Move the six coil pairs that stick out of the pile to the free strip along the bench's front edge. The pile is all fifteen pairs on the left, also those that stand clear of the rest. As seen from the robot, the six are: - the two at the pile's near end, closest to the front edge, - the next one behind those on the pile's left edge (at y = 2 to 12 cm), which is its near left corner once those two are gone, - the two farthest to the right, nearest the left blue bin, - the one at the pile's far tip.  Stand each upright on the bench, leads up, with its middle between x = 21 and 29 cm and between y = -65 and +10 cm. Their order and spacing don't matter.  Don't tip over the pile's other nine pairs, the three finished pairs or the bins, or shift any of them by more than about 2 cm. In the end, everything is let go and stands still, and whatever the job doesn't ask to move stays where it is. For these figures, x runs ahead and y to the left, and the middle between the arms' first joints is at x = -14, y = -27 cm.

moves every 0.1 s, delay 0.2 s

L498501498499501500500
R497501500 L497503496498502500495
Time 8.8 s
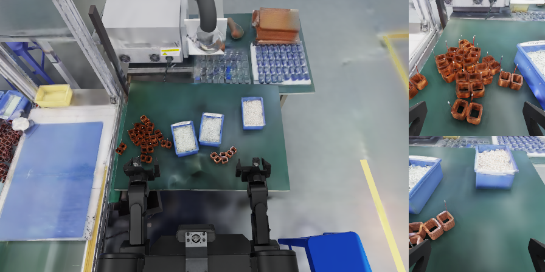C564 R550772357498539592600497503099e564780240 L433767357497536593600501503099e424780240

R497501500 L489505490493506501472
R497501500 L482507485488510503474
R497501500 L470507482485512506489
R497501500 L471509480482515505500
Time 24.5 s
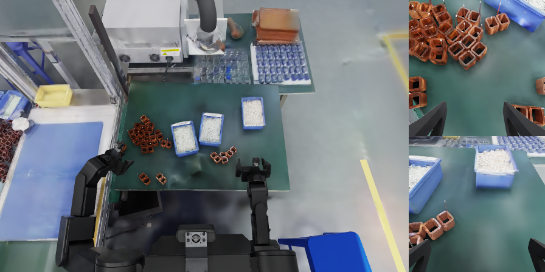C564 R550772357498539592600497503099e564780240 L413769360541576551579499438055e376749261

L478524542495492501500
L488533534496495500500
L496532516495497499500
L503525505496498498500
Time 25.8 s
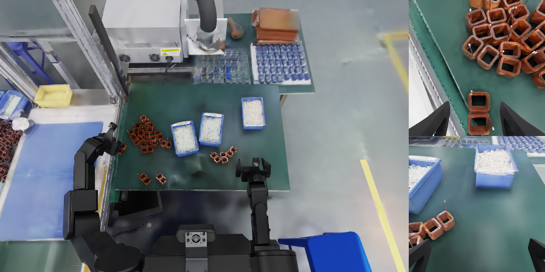C564 R550772357498539592600497503099e564780240 L398779382528582550587501450051e380744281

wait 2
L501502499499504500500
L501504499499507500500
L498506500498510501500
L496507499498512502500
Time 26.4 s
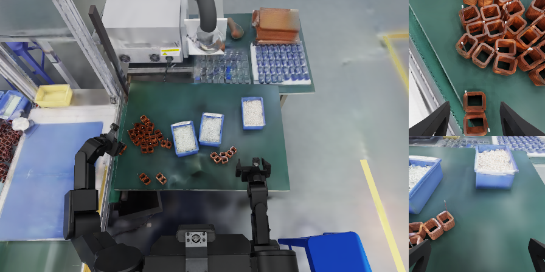C564 R550772357498539592600497503099e564780240 L400781381530582548584501446051e380743281

L493511500498509502500
L491515498497506503500
L491516498498503502500
L493515500
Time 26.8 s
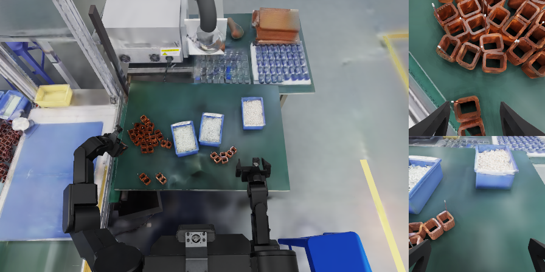C564 R550772357498539592600497503099e564780240 L402785381537584541574500433051e380740286

L494511501
L498507501
L500501502500500500493
L501499503500500500493
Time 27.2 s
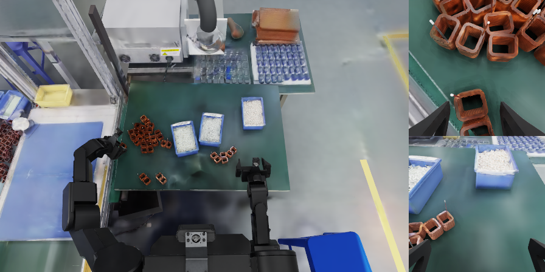C564 R550772357498539592600497503099e564780240 L399791380536585539573500432051e380739287

L501498503
L501498502
L501498502
L501498502
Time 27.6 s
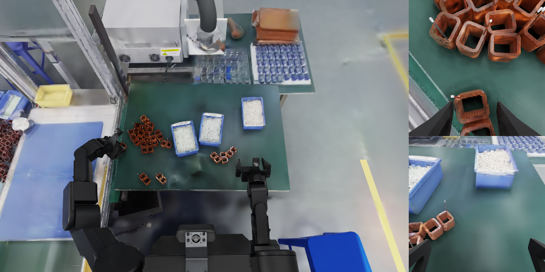C564 R550772357498539592600497503099e564780240 L399791380536585539573500432044e381739288

L501498502501500500471
L500499501500500500471
L500499500500500500484
L500499501500500500487
L500499500500500500487
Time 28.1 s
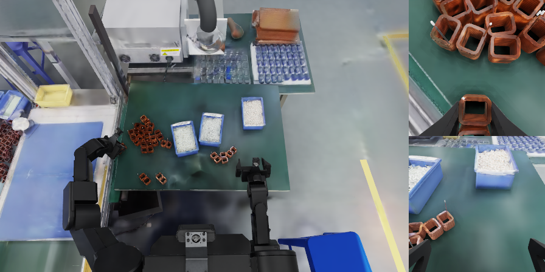C564 R550772357498539592600497503099e564780240 L399791381536584539573500432030e381739288

L500499500500500500487
L501497500
L501494499
L503485496
L505476492
L507466482503501500490
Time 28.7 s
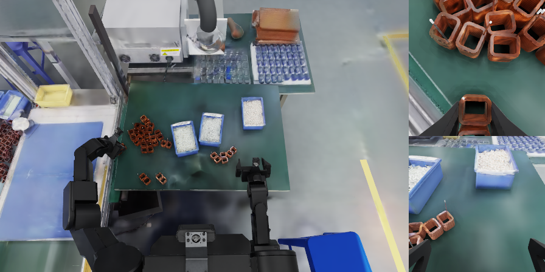C564 R550772357498539592600497503099e564780240 L400790380536586537574499432030e381739287

L507463471503501501490
L504470459503501503490
L507475454503502503490
L512489447503503502490
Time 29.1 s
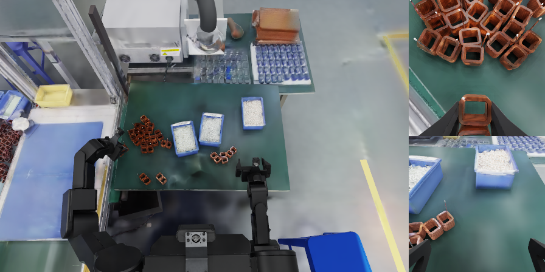C564 R550772357498539592600497503099e564780240 L405780373538585537574497433030e378742279

L513497444503503502490
L512510446502503502490e485498451
L511516454502503502490e489498458
L504520468500503503490
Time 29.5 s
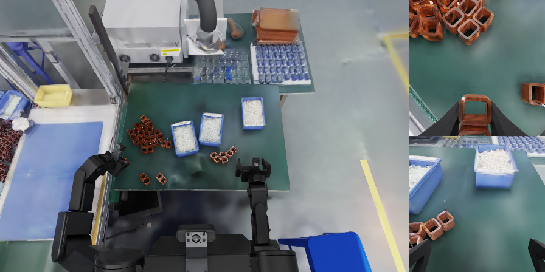C564 R550772357498539592600497503099e564780240 L411780353538584538573498432030e374746261

L503519481
L499514493
L499511496
L499509497
